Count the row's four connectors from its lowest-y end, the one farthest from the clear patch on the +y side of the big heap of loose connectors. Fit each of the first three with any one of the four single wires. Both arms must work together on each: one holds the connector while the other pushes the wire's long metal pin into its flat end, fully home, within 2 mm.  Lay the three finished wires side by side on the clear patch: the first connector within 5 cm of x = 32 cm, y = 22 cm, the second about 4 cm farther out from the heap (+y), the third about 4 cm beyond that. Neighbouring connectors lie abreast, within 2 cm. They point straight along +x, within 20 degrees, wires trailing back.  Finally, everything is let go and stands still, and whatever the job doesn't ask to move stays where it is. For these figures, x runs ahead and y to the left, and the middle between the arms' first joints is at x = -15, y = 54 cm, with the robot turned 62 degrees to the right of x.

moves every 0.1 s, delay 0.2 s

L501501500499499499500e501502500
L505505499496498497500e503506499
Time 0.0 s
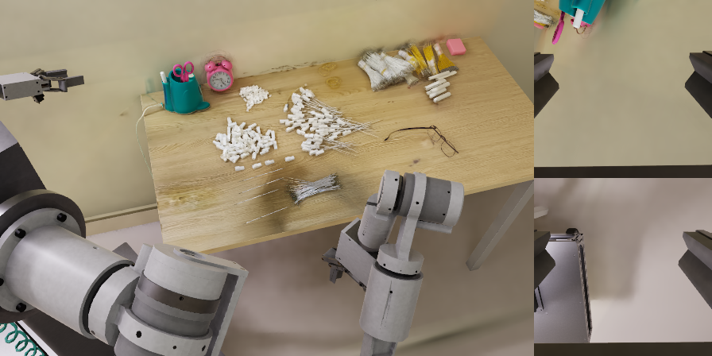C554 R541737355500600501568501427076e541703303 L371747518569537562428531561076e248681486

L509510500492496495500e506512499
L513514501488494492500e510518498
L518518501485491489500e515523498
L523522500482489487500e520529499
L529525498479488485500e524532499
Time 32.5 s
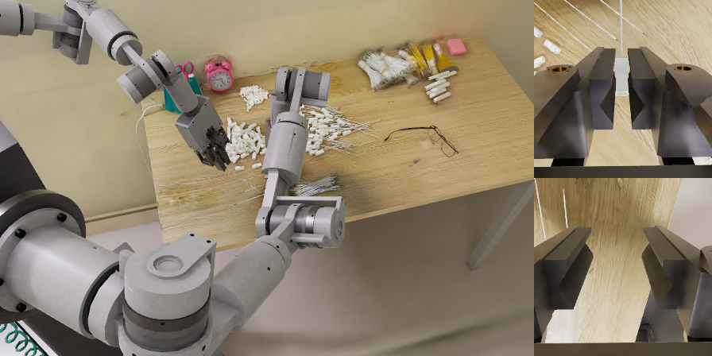C554 R508771443501600500543500410033e505696369 L473763456525597502449515415008e393683503

L496505524496509502494e483516508
L494507526496509502494e483516507
L492508526495508502494e483516506
L490510527495508502494e482515505
L488511527495509502494e482515505
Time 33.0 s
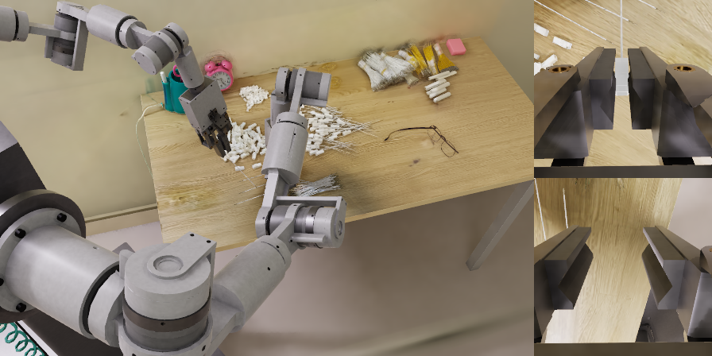C554 R508771443501600500543500410033e505696369 L471765469521597490434507426008e385691506

L486512527495509501494e481515505
L484513526494508500494e480515505
L482515525494508500494e480514504
L480515524495508500494e481513503
L479515522495508499494e481513503
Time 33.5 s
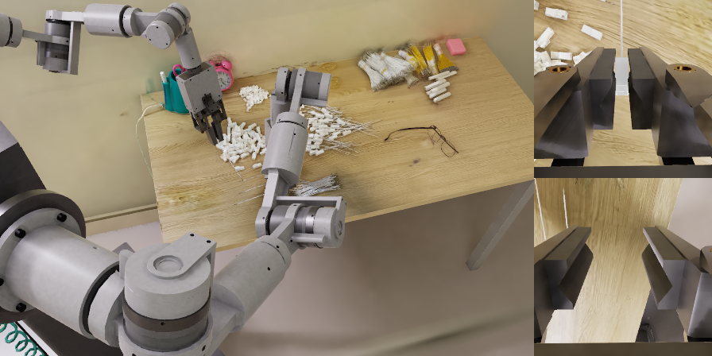C554 R508771443501600500543500410033e505696369 L464771483518596477421500439008e375699509

L479515521495507499494e482512502
L479515520495507499494e483511502
L479514517495507498494e483510501
L479513515495505498494e483510501
L480512514495505498494e485509501
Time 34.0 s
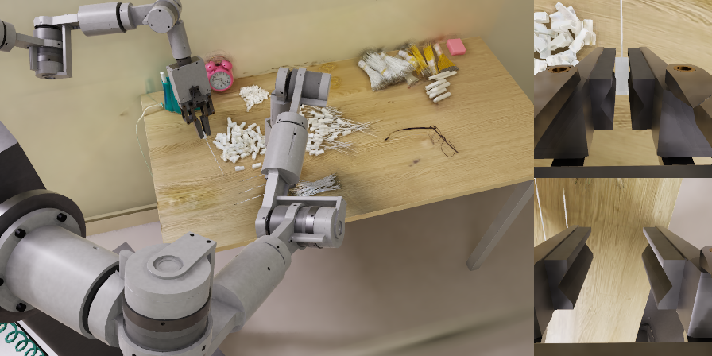C554 R508771443501600500543500410033e505696369 L454778493517593467412498452008e366705510

L482511512496505498494e487507501
L483510510497504498494e487507500
L485509509497503498494e488506500
L487508507497503498494e490505500
L489506505498502498494e492504500
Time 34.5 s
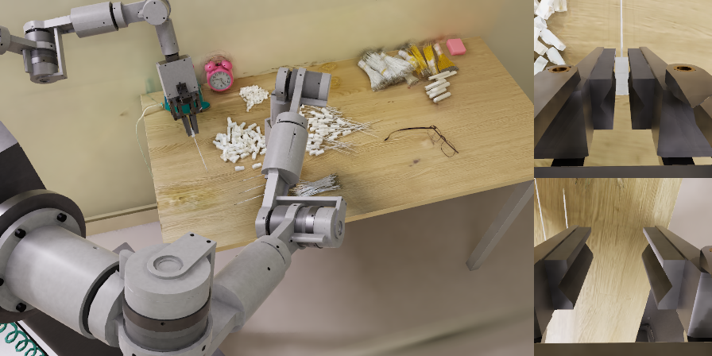C554 R508771443501600500543500410033e505696369 L445784499517590459408499460008e360708510

L492504503e494503500
L494503503499501500494e498501500
L498502501e501500500
hold
hold
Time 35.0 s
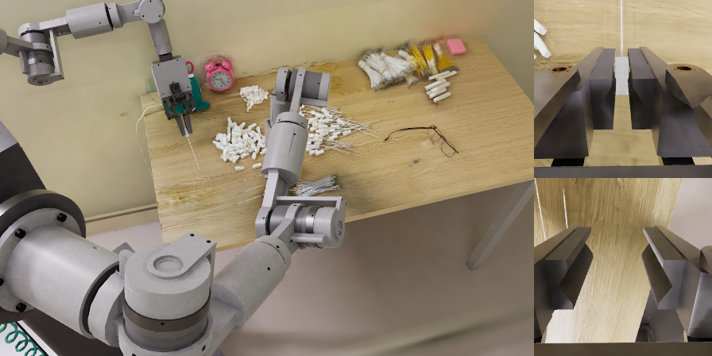C554 R508771443501600500543500410033e505696369 L441786501517588456407500462008e357710510

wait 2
L499501500500500500508
L499503500
L500503500
L500503500
L500503500
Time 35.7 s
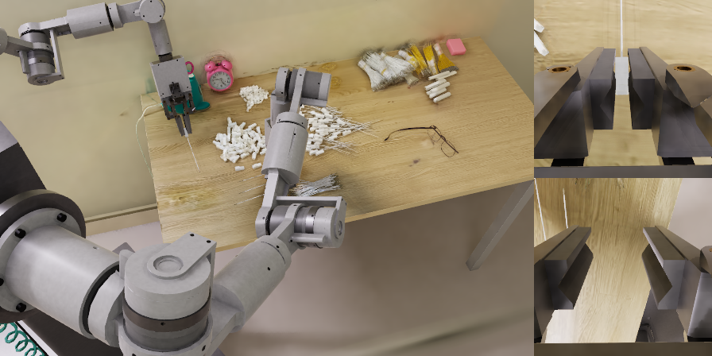C554 R508771443501600500543500410033e505696369 L441786501517588456407500463008e357710510

L500502500
L500503500
L500503500
L500503500
L500503500
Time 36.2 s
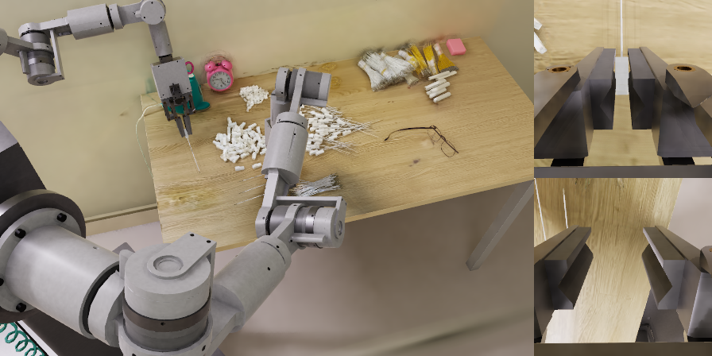C554 R508771443501600500543500410033e505696369 L441788501517588456407500463008e357710510

L500503500
L500503500
L500503500
L500504500
L500504500
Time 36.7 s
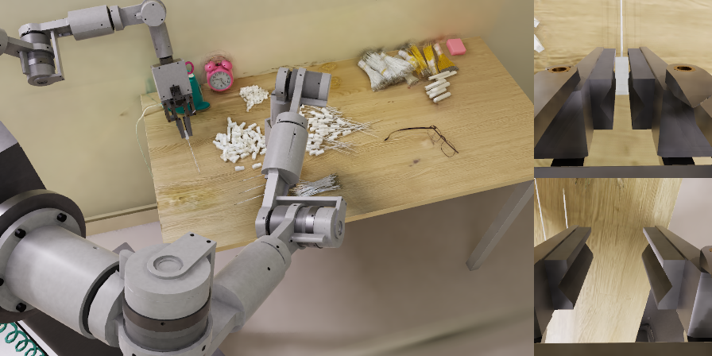C554 R508771443501600500543500410033e505696369 L441789501518588456407500463008e357710510

L500503500
L499503500
L499503500
L500503500
L500503500
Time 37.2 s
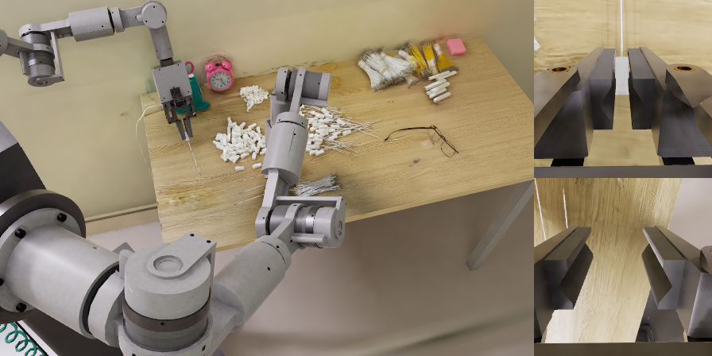C554 R508771443501600500543500410033e505696369 L441791501518588456407500462008e357710509

L500503500
L500503500
L500503500
L500504500
L500504500
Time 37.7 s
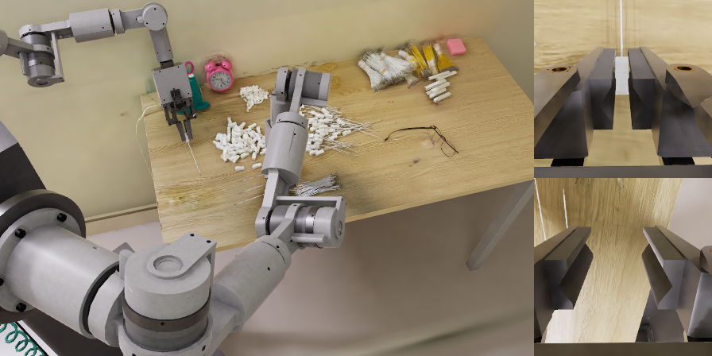C554 R508771443501600500543500410033e505696369 L441792501517588456407500462008e357710509

L500503500
L500502500
L500503501
L500503500
L500503500
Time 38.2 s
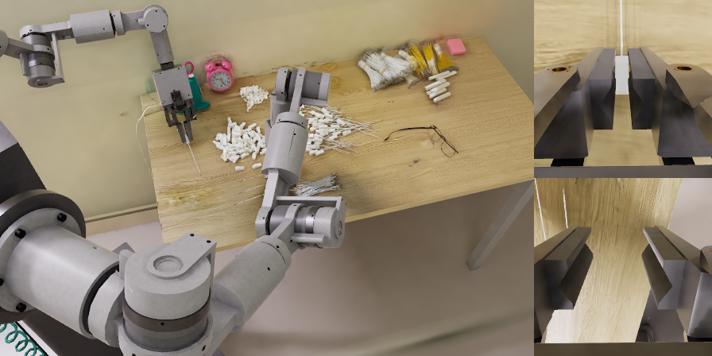C554 R508771443501600500543500410033e505696369 L441794501517588456407500462008e358710509

L500503500
L500503500
L500503500
L499504500
L500504500
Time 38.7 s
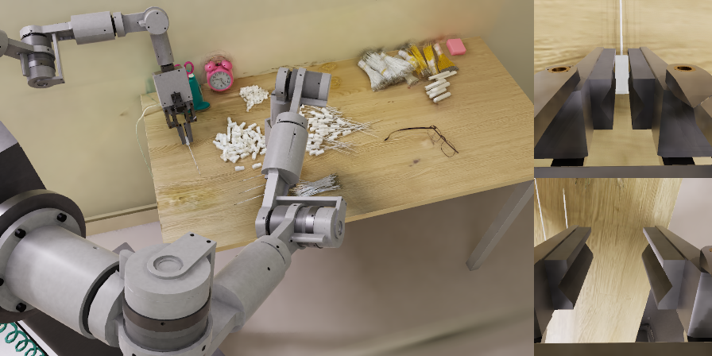C554 R508771443501600500543500410033e505696369 L441795501517588456407499462008e358710508

L500503500
L500503500
L500503500
L500503500
L500503501
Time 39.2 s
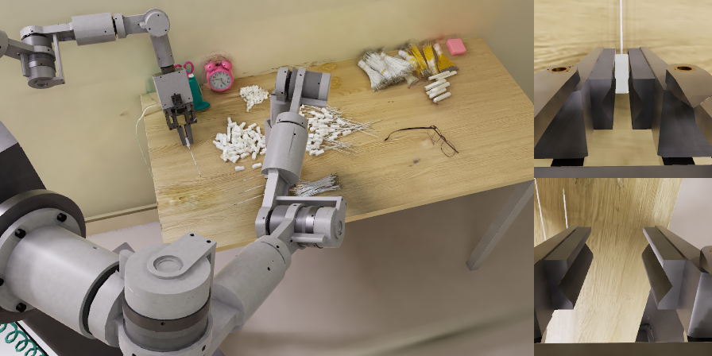C554 R508771443501600500543500410033e505696369 L441797501518588456407500462008e358710508

L500500500
L500500500
hold
L500500500
L499499500
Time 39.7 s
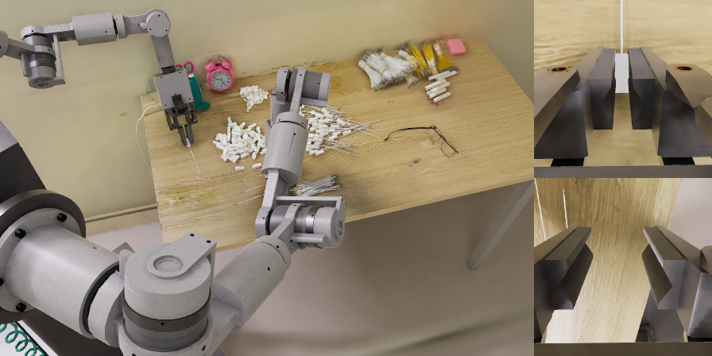C554 R508771443501600500543500410033e505696369 L441797501518588456407500463008e358710508

hold
hold
L500499500500500500523
L500498500500500500523
L500489500500500500517
L500479501
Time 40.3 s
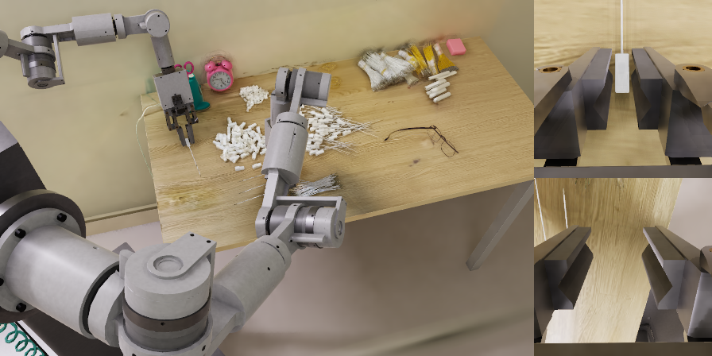C554 R508771443501600500543500410033e505696369 L441797501518588456407500463027e358711508

L504473492
L508470482
L510468478
L509468478
L505482487
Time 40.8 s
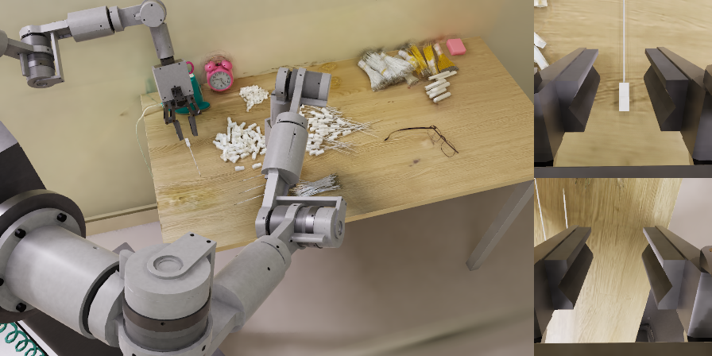C554 R508771443501600500543500410033e505696369 L444783495518588456408500462029e358710508

L502495497
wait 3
Le500500500
L501501500500498501500e501499500
L503502500501497502500e502499500
L504503501502496502500e504498500
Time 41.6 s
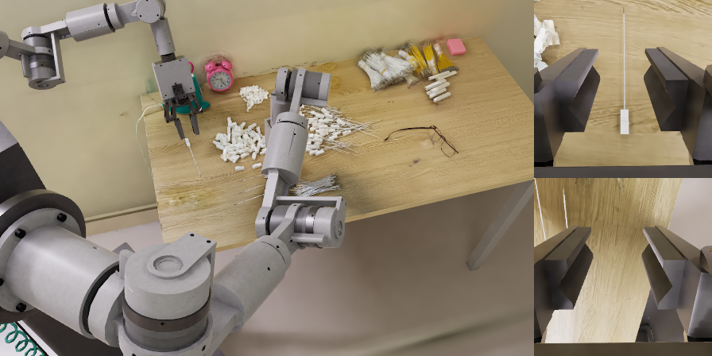C554 R508771443501600500543500410033e505696369 L445778492518588456408499462029e359710507

L506504501503495503500e504498500
L507505501503494504500e506497500
L509504501503492504500e506496500
L510505501504491503500e506497500
L512506501505490503500e506496500
